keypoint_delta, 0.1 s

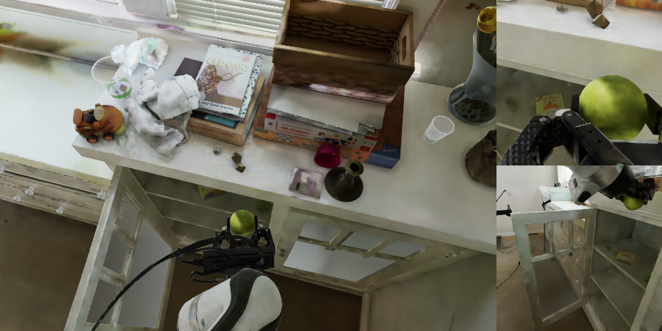R -12 750 240, -4 39 92, 100 -4 6, 62. Camera 1112, 0 89 46, 100 0 0

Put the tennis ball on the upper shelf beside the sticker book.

R457561534520493499439498501
